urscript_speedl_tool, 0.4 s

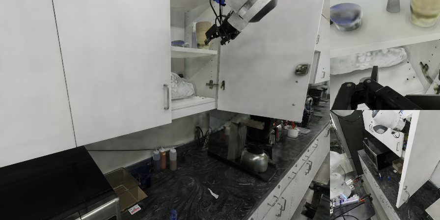R 233 -128 809, -33 45 83, 92 -2 38, 88. Camera 685, -1 23 97, 100 2 0

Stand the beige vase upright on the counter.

speedl(in_tool([0.094, 0.044, 0.078, -0.33, 0.11, 0.18]), a=5)
rq_move(0)
